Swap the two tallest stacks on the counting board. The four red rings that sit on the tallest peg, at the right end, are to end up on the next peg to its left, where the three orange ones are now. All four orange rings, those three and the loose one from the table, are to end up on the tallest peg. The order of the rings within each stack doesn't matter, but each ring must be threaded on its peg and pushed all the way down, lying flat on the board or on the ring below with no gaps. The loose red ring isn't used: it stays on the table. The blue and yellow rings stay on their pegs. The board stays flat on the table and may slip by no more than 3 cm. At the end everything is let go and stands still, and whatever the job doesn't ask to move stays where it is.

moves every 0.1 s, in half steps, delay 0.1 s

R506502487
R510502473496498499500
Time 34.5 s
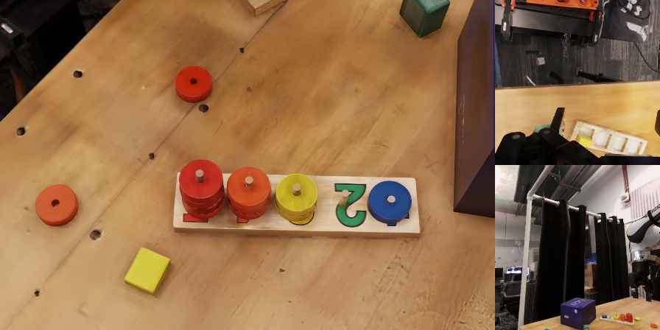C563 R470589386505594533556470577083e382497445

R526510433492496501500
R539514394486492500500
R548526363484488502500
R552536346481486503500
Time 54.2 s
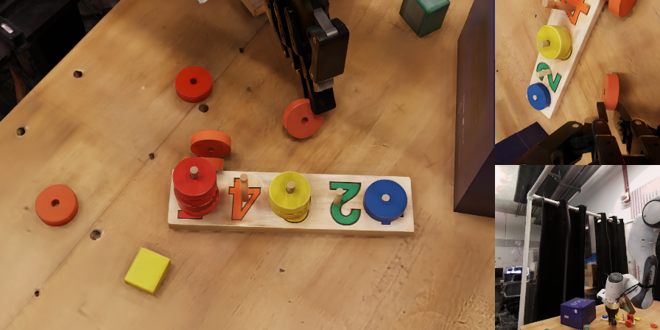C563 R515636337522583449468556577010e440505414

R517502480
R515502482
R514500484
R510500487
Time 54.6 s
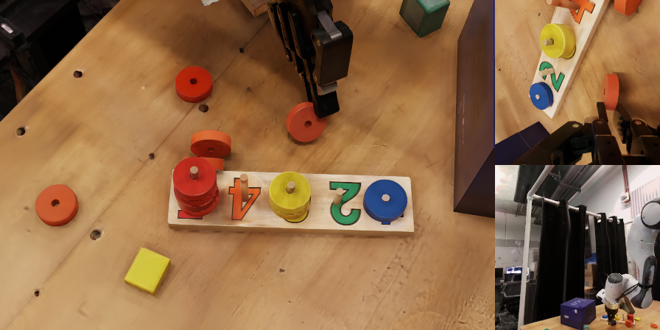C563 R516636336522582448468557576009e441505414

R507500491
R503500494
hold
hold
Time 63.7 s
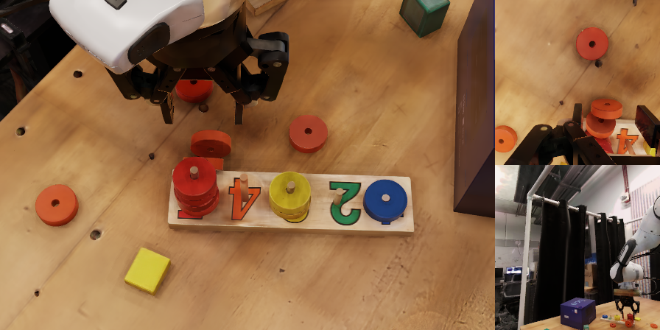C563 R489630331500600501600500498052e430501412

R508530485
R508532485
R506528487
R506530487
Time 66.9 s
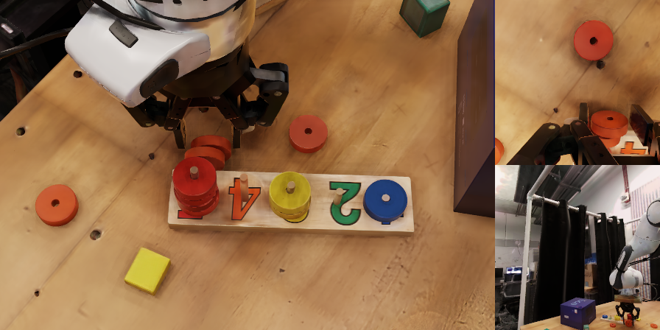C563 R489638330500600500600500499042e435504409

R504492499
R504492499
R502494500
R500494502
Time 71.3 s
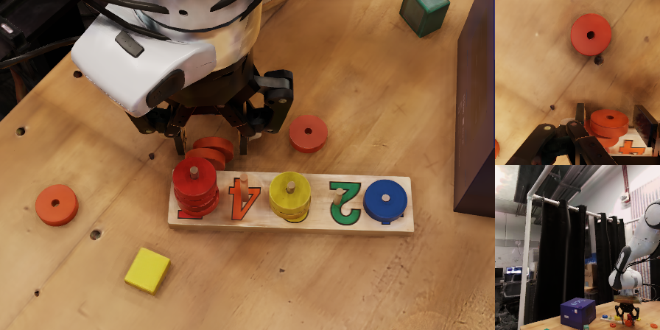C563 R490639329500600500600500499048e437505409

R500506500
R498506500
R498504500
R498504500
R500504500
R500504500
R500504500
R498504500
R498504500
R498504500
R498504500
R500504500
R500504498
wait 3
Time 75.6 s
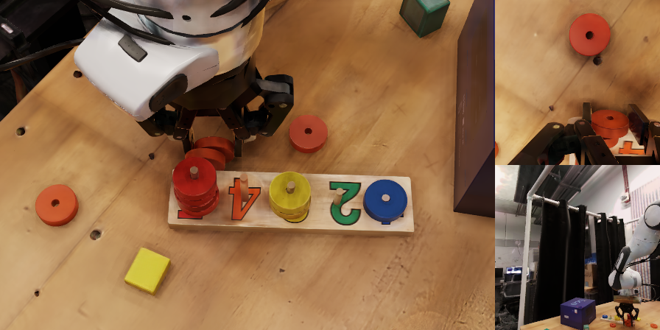C563 R490639329499600501600501499036e437505408

hold
R498500502
R499498504
R499492504
R499486506
R499476506
R499468504
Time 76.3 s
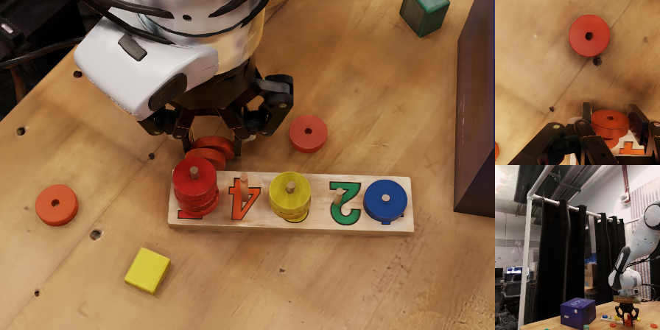C563 R490639329499600501600501498036e437505408

R495456503492498499490
R493446503488498498490
R477444509474498498490
R460450512464498497490
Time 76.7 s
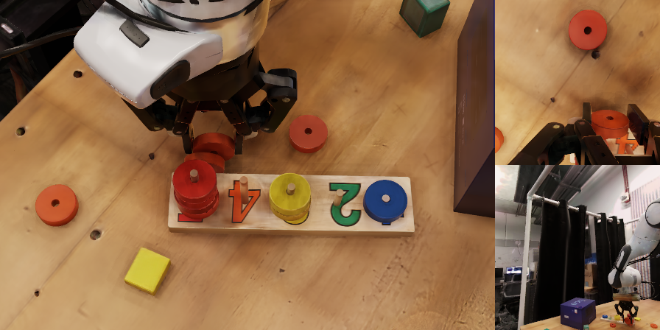C563 R490635327498600497600502498036e435504410

R445462520454498495490
R437474529452496493490
R436484535453496489490
R446490539461496488490
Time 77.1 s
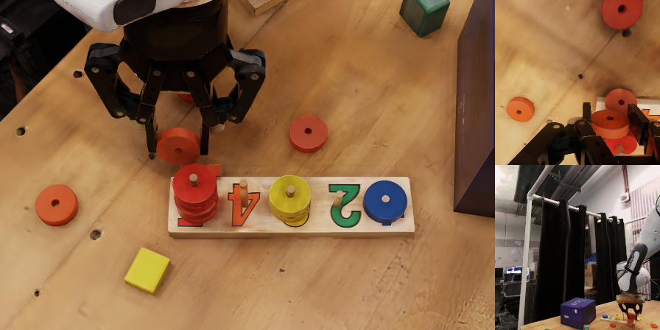C563 R482631324493596473600506497036e427499414

R462492539472496486490
R471498536473496488490
R483498532479494489490
R478504527473494490490
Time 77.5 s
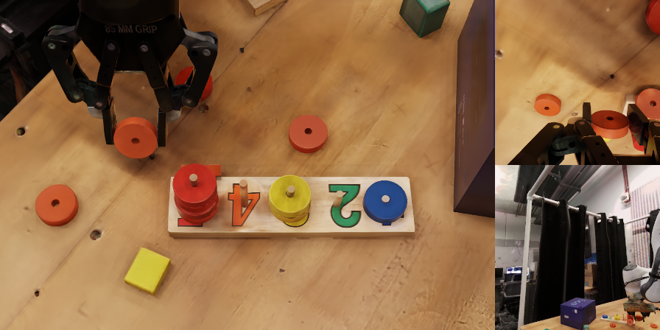C563 R474631326494589455600505497036e419497415

R486504524481494489490
R491514523481496491490
R495522523485496492490
R497526522485496494490
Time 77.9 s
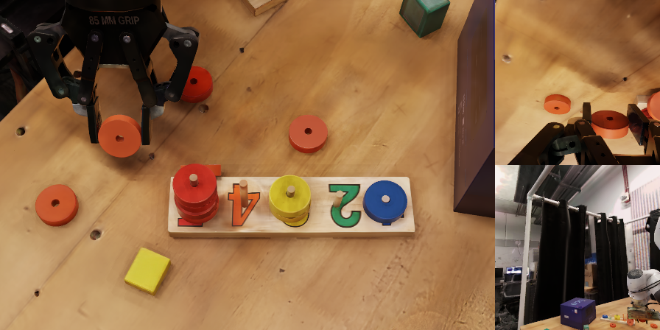C563 R470632327496582444600502497036e418497415

R499526518488496496490
R504526517494496497490
R508526517
R510524516
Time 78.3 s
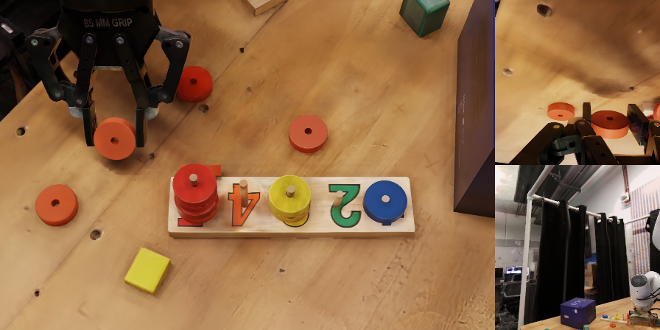C563 R469635327498579438600500497036e420497414

R512524512
R512520512
R514518512502494500490
R514516514502494498490
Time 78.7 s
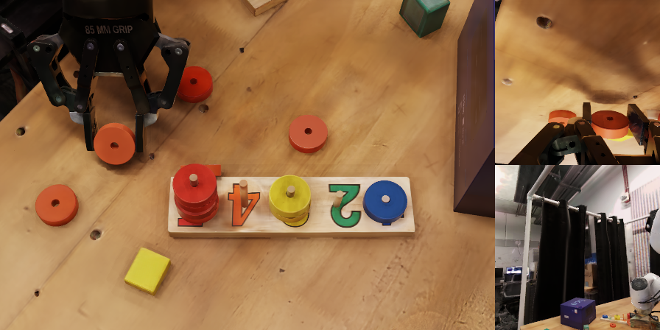C563 R468638327497578438600501496036e423498414

R514514514504494499490
R514512514504494499490
R514508514504494499490
R514508516505494497490
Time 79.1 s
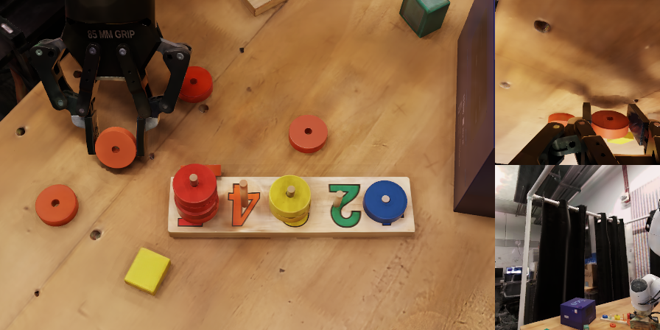C563 R469639327496578437600501496036e425499414

R514508516505494497490
R512508518505494497490
R510506516504494499490
R505504509
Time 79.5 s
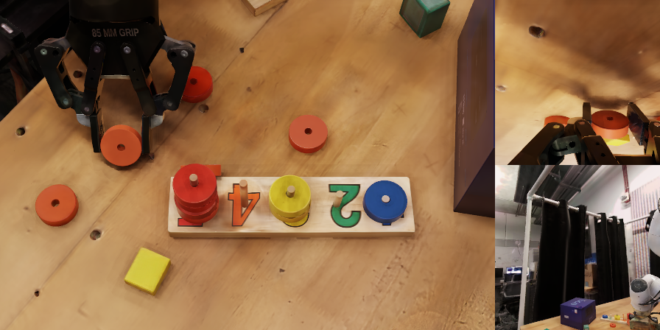C563 R470639328498578438600500497036e426499414

R501502506
hold
hold
hold
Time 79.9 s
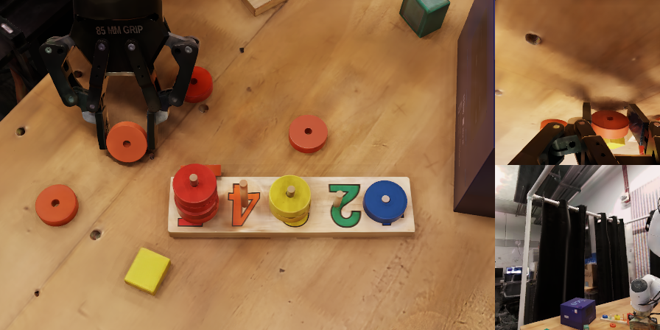C563 R471640329499579439600500499036e426499414

hold
hold
hold
R498498500500500500516
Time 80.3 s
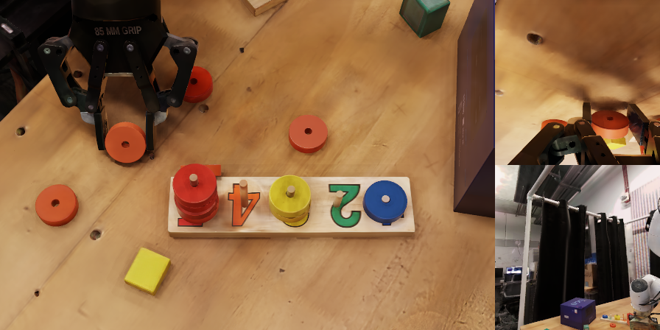C563 R470640329499579439600500499036e426499413

R498498500500500500516
R498498500500500500516
R500498500500500500511
R500498502
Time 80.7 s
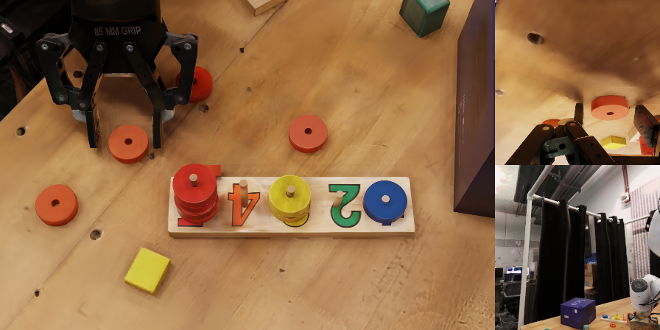C563 R470640329499579439600500498051e426499413

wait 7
R499494504
R499490506
R501482510
R502474514
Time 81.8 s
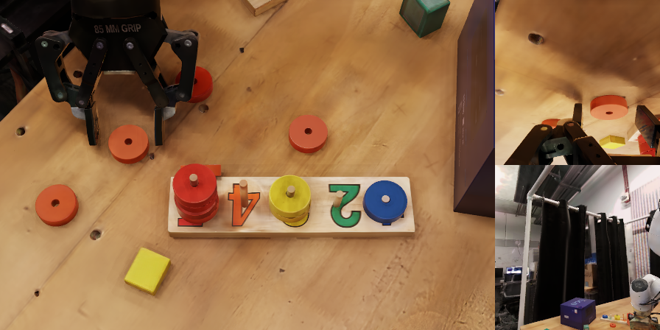C563 R471639330500579439600500499052e424499414

R506466515
R510460514
R517456510508502501500
R520456505516502502500
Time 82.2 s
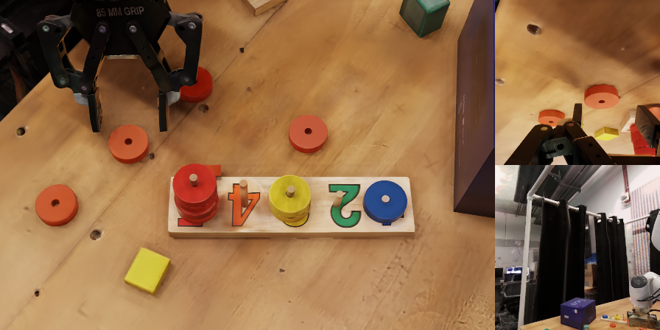C563 R472635331501580439600499500052e419497415

R527456494528502504500
R528466490528500502500
R535468481530498502500
R535474479528498500500
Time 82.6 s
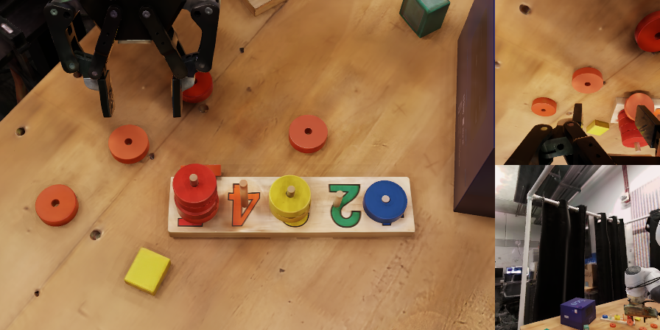C563 R476629331499586450600501500052e414496417

R543478470530498500500
R542486472528498500500
R548488462532498505500
R545498466527498506500
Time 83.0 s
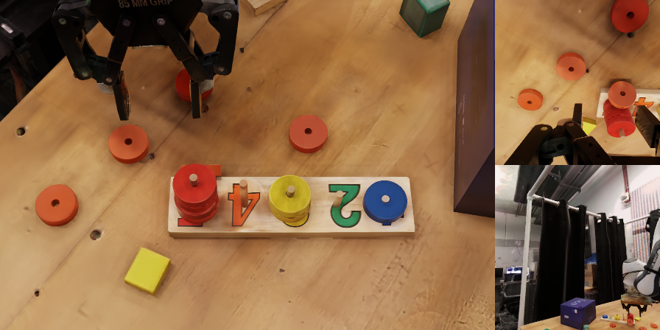C563 R481624328502593464600498501052e414496417

R543508466525498506500
R539520467523498507500
R526524473515500506500
R517524480509502507500
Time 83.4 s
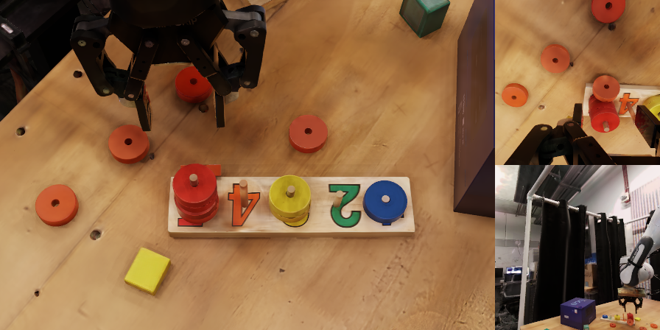C563 R486622324503597477600498504052e420497416

R512520488505502507500
R511518493503502505500
R509514495503504505500
R509512495504504503500
